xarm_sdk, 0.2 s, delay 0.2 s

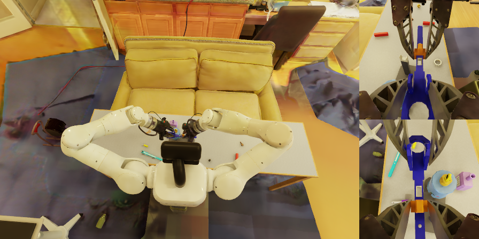R 318 -10 421, 2 51 -86, 100 -3 1, 21. L 320 63 437, -2 -71 -71, -100 2 0, 26. Camera -164 -8 1500, 49 3 -87, 6 -100 0
right.set_servo_cartesian([318.2, -10.1, 421.0, 179.4, -30.8, 88.4])
right.set_gripper_position(205)
left.set_servo_cartesian([320.1, 63.3, 437.2, 179.9, -45.0, -91.2])
left.set_gripper_position(264)

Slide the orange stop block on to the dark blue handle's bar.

right.set_servo_cartesian([318.2, 0.8, 420.0, 179.9, -30.8, 88.1])
right.set_gripper_position(0)
left.set_servo_cartesian([320.1, 63.3, 437.2, 180.0, -45.0, -91.2])
left.set_gripper_position(0)
